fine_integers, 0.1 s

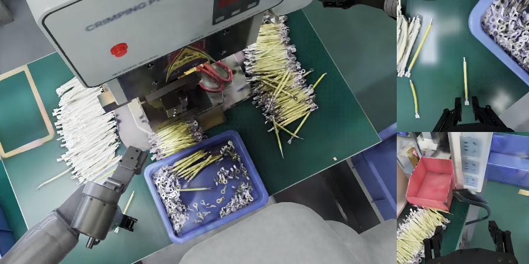R 474 -431 144, 77 32 -56, 38 -93 0, 72. L 248 171 31, 0 0 -100, -75 -66 0, 17. Camera 129 47 1061, 20 -10 -98, -45 -90 0
47388,-43108,14408,-25722,-5062,-13693,7240,24757,17104,3120,28648,-12855,44,1724

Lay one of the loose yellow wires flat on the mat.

47388,-43108,14408,-25722,-5062,-13693,7240,25804,15777,2028,28658,-12844,55,1723
